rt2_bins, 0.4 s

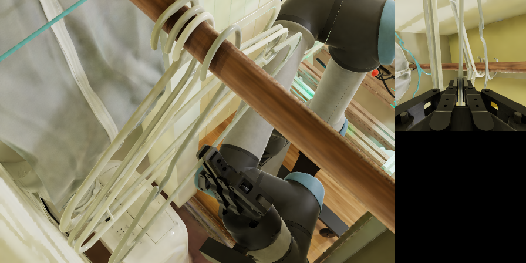R 411 175 840, 11 -57 82, -15 80 58, 6. Camera 581 334 1379, -31 -33 -89, -74 67 0

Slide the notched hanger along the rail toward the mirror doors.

0 130 192 128 124 128 112 255
